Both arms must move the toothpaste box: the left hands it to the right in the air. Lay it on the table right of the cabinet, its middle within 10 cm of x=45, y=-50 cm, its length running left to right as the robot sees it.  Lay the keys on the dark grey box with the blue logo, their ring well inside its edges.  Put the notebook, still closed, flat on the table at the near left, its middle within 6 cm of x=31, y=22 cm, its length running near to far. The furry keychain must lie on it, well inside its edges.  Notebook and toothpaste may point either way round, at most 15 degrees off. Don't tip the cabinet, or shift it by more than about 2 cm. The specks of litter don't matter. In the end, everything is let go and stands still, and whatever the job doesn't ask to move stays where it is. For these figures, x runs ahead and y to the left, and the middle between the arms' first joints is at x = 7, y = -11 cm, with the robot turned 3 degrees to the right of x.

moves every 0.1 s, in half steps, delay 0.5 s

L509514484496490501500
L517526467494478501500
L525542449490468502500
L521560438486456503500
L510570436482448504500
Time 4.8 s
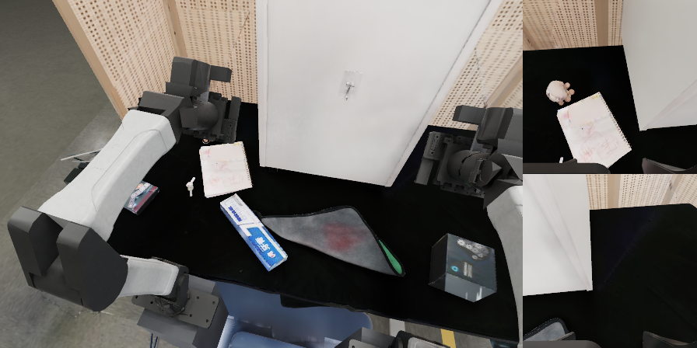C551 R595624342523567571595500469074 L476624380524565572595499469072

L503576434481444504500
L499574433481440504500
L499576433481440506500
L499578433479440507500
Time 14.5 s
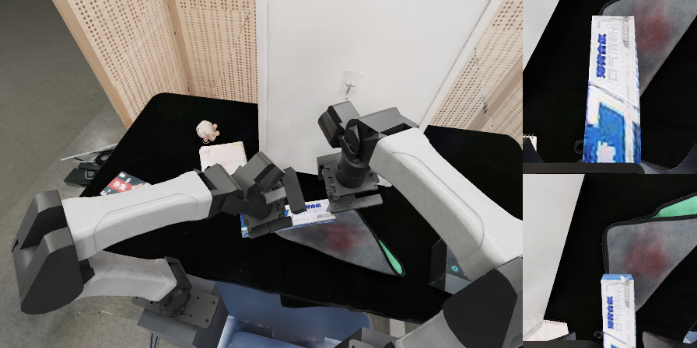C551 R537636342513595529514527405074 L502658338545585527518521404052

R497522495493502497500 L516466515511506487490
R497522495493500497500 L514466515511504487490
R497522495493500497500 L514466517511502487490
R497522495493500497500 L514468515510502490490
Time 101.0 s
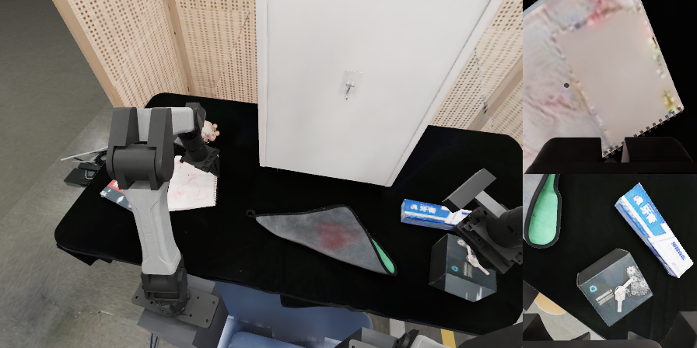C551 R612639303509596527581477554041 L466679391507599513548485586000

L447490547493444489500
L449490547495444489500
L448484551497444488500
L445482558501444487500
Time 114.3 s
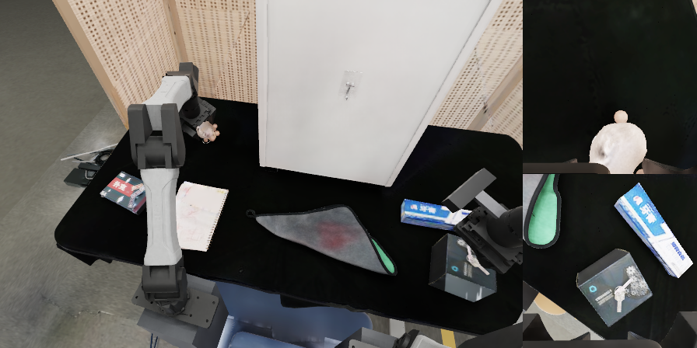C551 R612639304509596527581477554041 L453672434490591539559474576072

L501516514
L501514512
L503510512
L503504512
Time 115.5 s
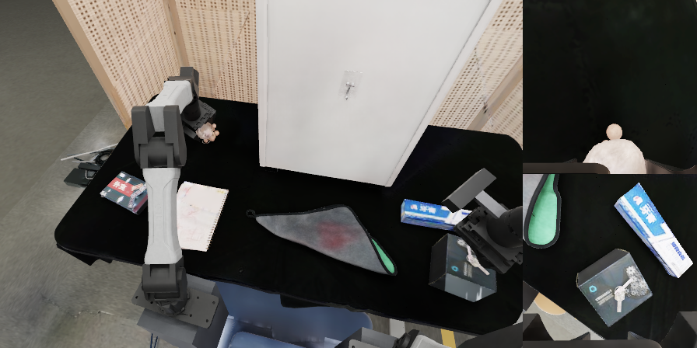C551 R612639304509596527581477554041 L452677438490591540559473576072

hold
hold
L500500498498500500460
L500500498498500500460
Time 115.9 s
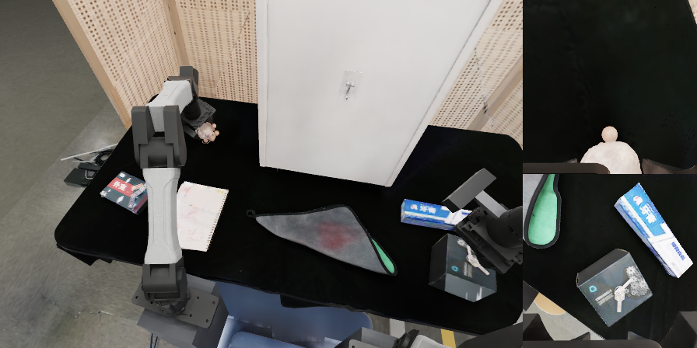C551 R612639304509596527581477554041 L452676439490590542559471575072

L500500498500500500460
L501500496498500500465
L501500494498500500465
L501500496498500500465
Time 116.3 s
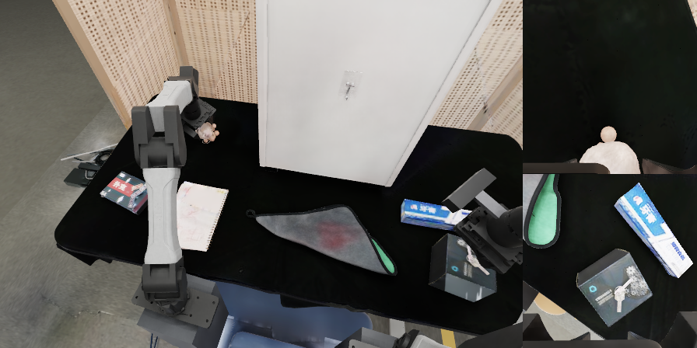C551 R612639304509596527581477554041 L452676439491590542559471575066

L501500496
L501500496
L501500496
hold
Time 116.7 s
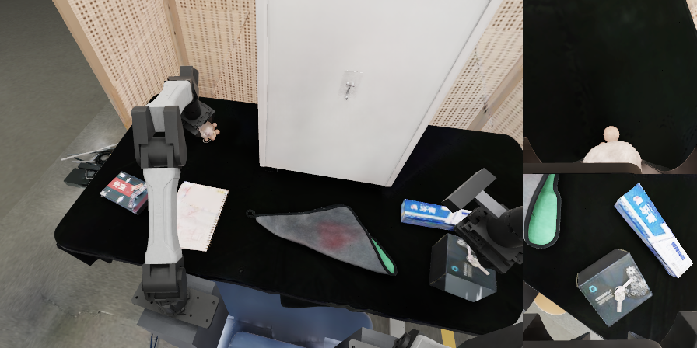C551 R612639304509596527581477554041 L452676440491590543560471575054

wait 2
L502476498
L502454498
L500438482
L501430467
L500442438
L501440424
L500440428513500501490
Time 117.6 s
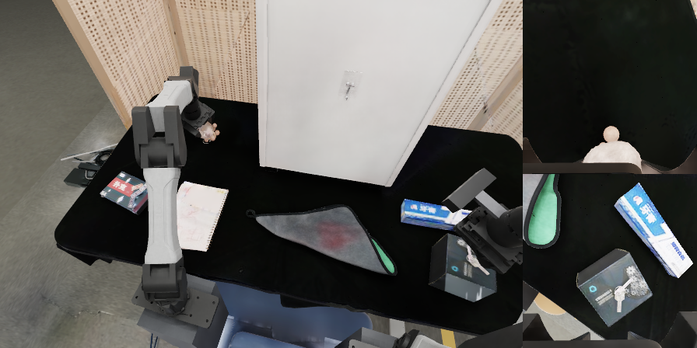C551 R612639304509596527581477554041 L452677439491590542560471575054

L499444441518500500490
L498454447521500501490
L499460449518500500490
L498464447518500500490
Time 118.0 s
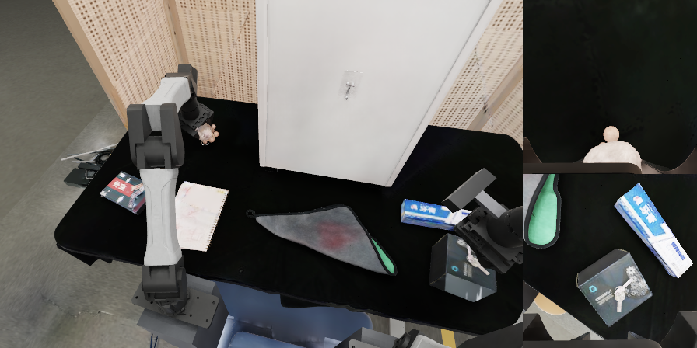C551 R612639304509596527581477554041 L452673430491593536560476577054

L498464447518500500490
L497466443518500500490
L497466443518500500490
L497468441516500500490
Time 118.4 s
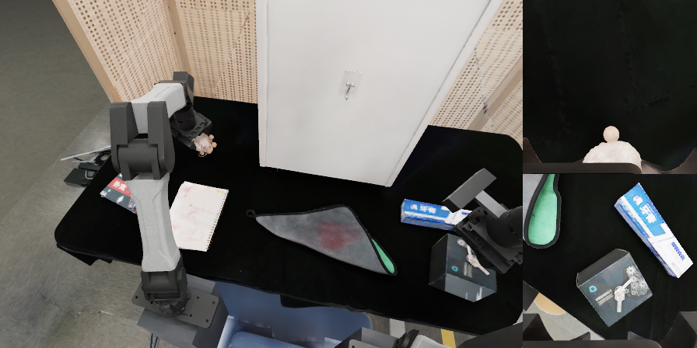C551 R612639304509596527581477554041 L452669415491593535560477577054

L495470442516500500490
L496474439515500501490
L496476437515498501490
L497478435513498501490
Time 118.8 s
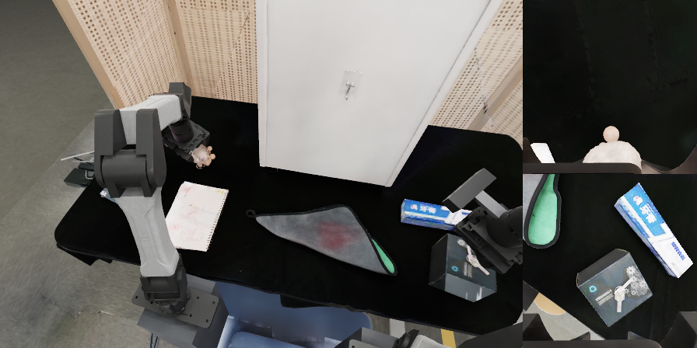C551 R612639304509596527581477554041 L452669402491593536560476577054

L497480435513498501490
L498484437512500499490
L498490437512500499490
L496496439510500500490
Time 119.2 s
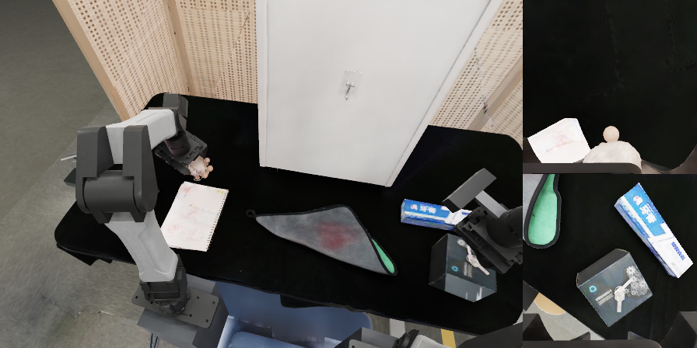C551 R612639304509596527581477554041 L452667390491592537560475576054

L498502445510500500490
L499500467510500500490
L499508476508500500490
L498510484508500500490
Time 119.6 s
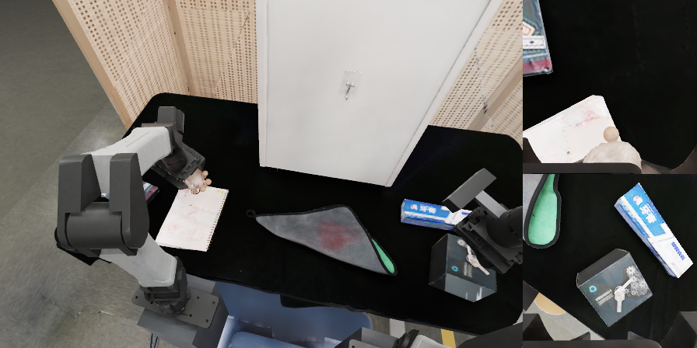C551 R612639304509596527581477554041 L452666375491592538560474576054

L496514484508498500490
L497506495510498500490
L497504503512498499490
L498502509512500499490
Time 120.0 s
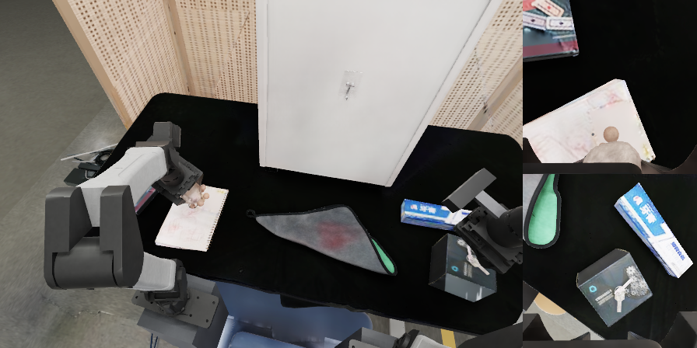C551 R612639304509596527581477554041 L452668366491592539560474576054

L500506508512500499490
L499506506510500500490
L500502508510500500490
L498502511512500499490
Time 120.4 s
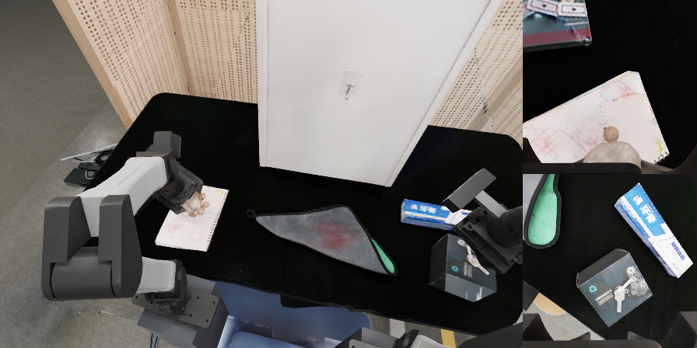C551 R612639304509596527581477554041 L452671361491592538560475576054

L498502511513500501490
L498500509510500500490
L498494511510500500490
L499490515510500500490
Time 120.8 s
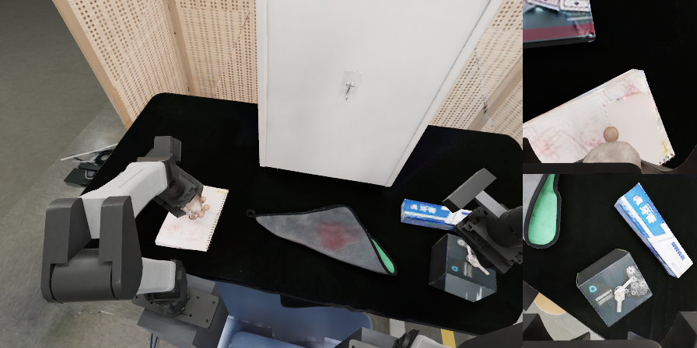C551 R612639304509596527581477554041 L452674360491592538560475576054

L499490513511498502490
L499490513510498500490
L499490513510498500490
L500492510508500500490
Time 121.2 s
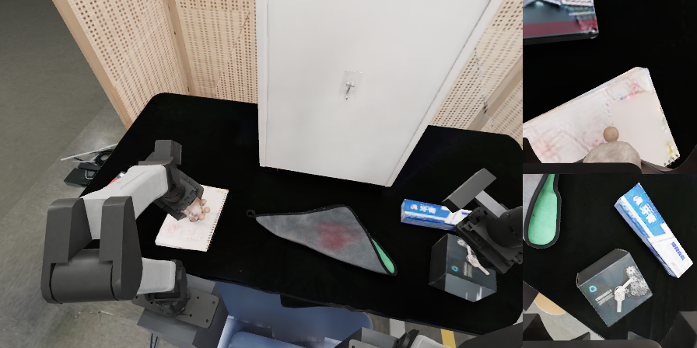C551 R612639304509596527581477554041 L452675359491592538560474576054

L499496506
hold
hold
hold
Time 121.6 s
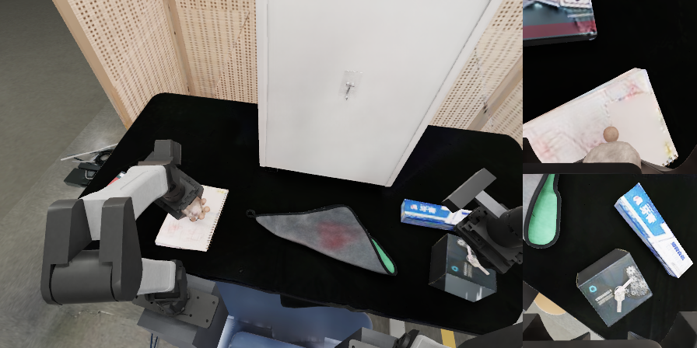C551 R612639304509596527581477554041 L452675360491591540560473575054

hold
L500504498
L500506498
L500506498500500500521
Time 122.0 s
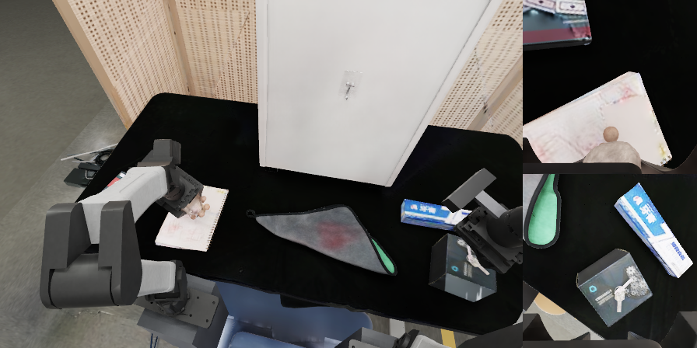C551 R612639304509596527581477554041 L452674361491590543560471575054

L500504500500500500521
L500502502500500500520
hold
hold
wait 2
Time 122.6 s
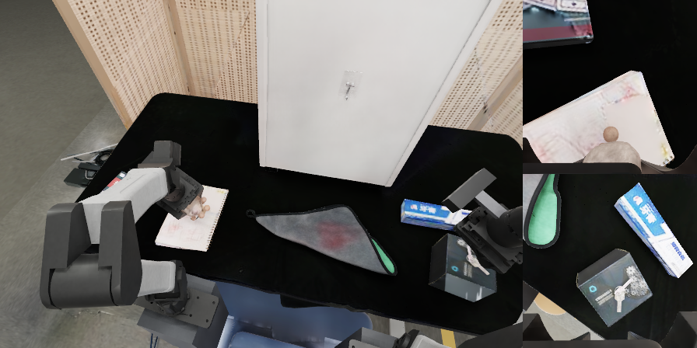C551 R612639304509596527581477554041 L452675361491590542560471575063

L504480489
L505458478
L511434467
L512416464
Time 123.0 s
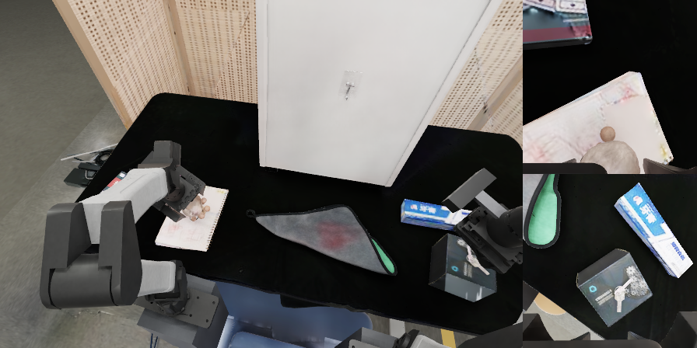C551 R612639304509596527581477554041 L452675361491590543560471574074

L518412463
L523418458494498499500
L523432456490496500500
L521440458490494502500
L516450463490494502500
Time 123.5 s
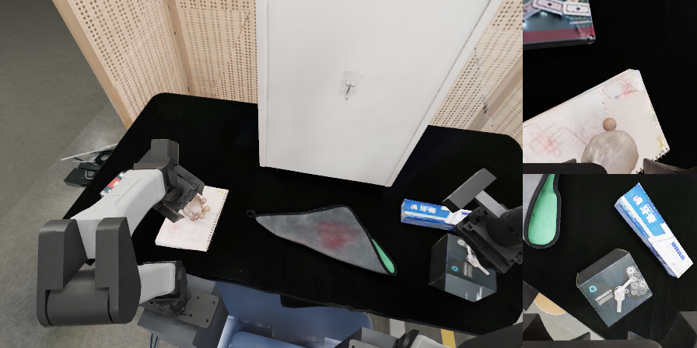C551 R612639304509596527581477554041 L452669359491589544560469574074

L513456468490492502500
L507466476492492502500
L504472481495494503500
L498482484497494503500
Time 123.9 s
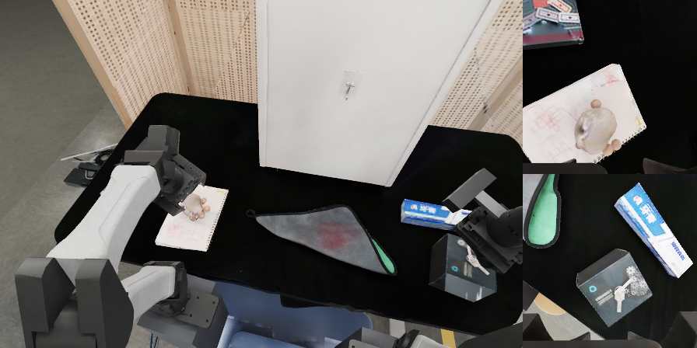C551 R612639304509596527581477554041 L456657356493588547561467572074

L497488488497496503500
L496488493
L497488497
L498486498
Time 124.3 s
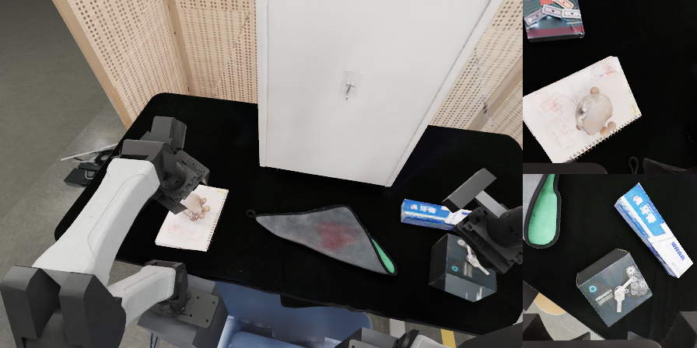C551 R612639304509596527581477554041 L459650352493589544561469573074

L498486500
L498490500
L498496500
hold
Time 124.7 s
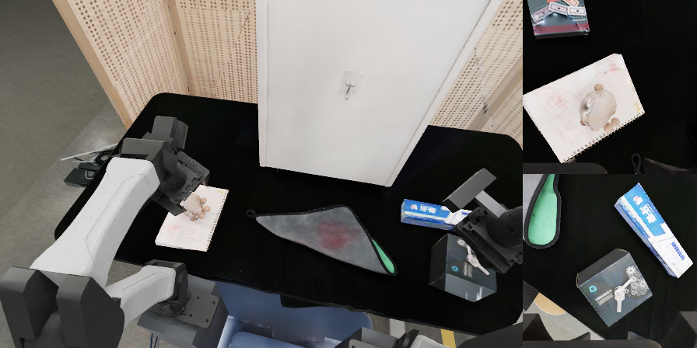C551 R612639304509596527581477554041 L459650351492590542560471574074

hold
hold
hold
hold
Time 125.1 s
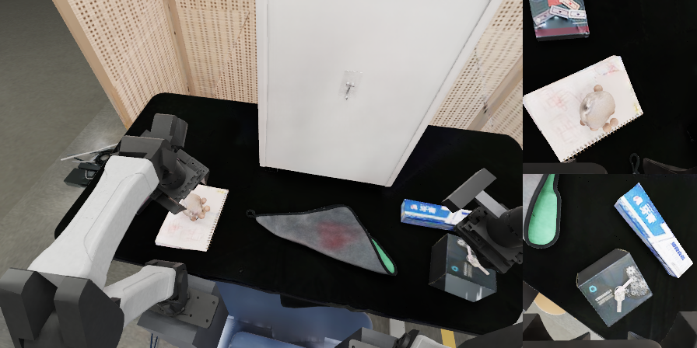C551 R612639304509596527581477554041 L459648351491590543560471575074

hold
hold
hold
hold
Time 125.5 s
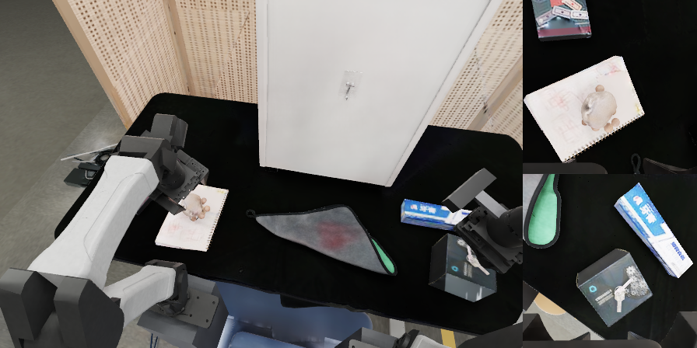C551 R612639304509596527581477554041 L459648351490590542559471575074

hold
hold
hold
hold
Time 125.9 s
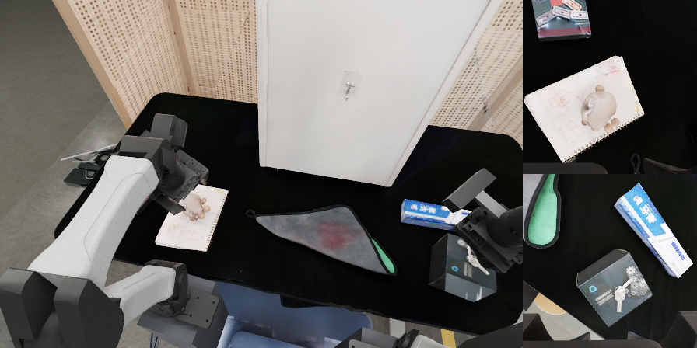C551 R612639304509596527581477554041 L459648351490590542559471575074

hold
hold
hold
hold
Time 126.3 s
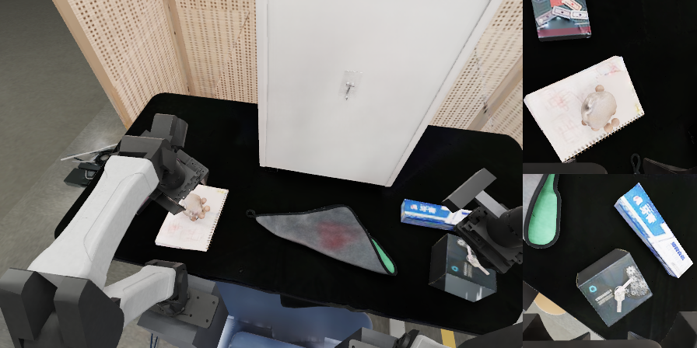C551 R612639304509596527581477554041 L459648351490590542559471575074

done
